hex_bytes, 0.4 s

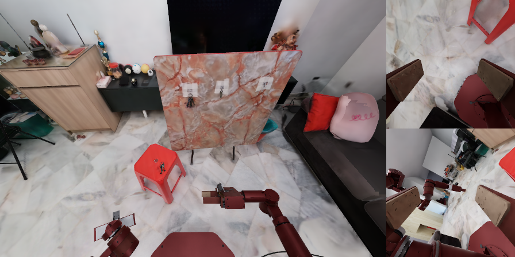R 54 614 146, -100 1 -1, 0 87 50, 74. L -360 784 66, -37 92 13, 87 30 38, 74. Base. Camera 975, 0 76 66, 100 0 0

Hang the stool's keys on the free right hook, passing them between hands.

8008008008008008000008008008008008008000008E97997D7
